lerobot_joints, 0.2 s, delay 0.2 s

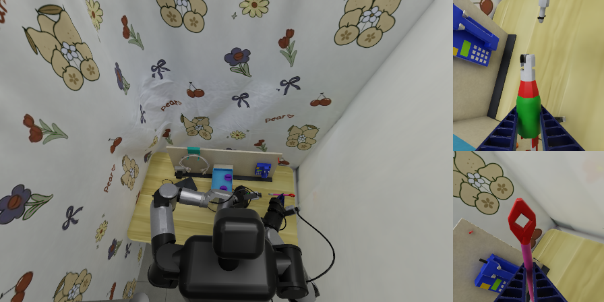R joints 10 -25 31 -142 54 74 18, 367 -300 240, 84 -49 -25, -51 -53 -68, 9. L joints -81 34 -81 -110 34 58 62, 388 -117 173, 45 -51 -73, -89 -21 -40, 26. Camera -82 22 1413, 52 -1 -85, 2 -100 2
{"right_j1.pos": 10.3, "right_j2.pos": -25.2, "right_j3.pos": 31.2, "right_j4.pos": -141.9, "right_j5.pos": 54.0, "right_j6.pos": 74.3, "right_j7.pos": 18.1, "right_grip.pos": 9, "left_j1.pos": -80.6, "left_j2.pos": 34.0, "left_j3.pos": -80.8, "left_j4.pos": -110.4, "left_j5.pos": 34.1, "left_j6.pos": 58.4, "left_j7.pos": 62.4, "left_grip.pos": 25}

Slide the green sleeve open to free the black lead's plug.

{"right_j1.pos": -7.5, "right_j2.pos": -23.7, "right_j3.pos": 25.3, "right_j4.pos": -145.5, "right_j5.pos": 39.2, "right_j6.pos": 93.2, "right_j7.pos": -11.3, "right_grip.pos": 0, "left_j1.pos": -80.0, "left_j2.pos": 30.4, "left_j3.pos": -73.6, "left_j4.pos": -112.0, "left_j5.pos": 37.8, "left_j6.pos": 74.8, "left_j7.pos": 50.4, "left_grip.pos": 0}
